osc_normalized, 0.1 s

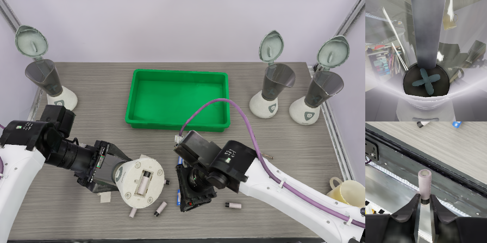R 146 -6 170, -2 41 -91, 26 -88 -40, 13. L 202 142 246, -4 -73 -68, 90 -32 29, 61. Camera -3 7 850, 50 -1 -86, -1 -100 1

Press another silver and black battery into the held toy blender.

[-0.024, 0.021, 0.055, 0.049, 0.008, -0.026, 1.00, 0.001, 0.000, -0.002, 0.000, 0.000, 0.000, 0.54]
